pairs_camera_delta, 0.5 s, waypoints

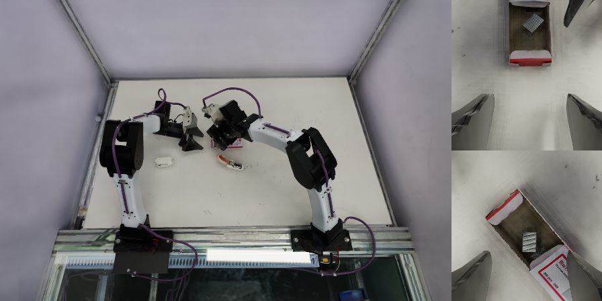R -14 -42 1051, -49 6 87, 61 -68 39, 59. L -101 -40 1064, 93 16 33, 3 86 -50, 56. Camera 946, -1 -48 -88

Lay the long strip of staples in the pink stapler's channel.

R: position x=-2 y=-3 z=+5 rotation rx=+0.7 ry=+0.9 rz=+1.3 grip=+1 | L: position x=+4 y=-2 z=-3 rotation rx=+1.3 ry=+2.8 rz=-0.2 grip=+1
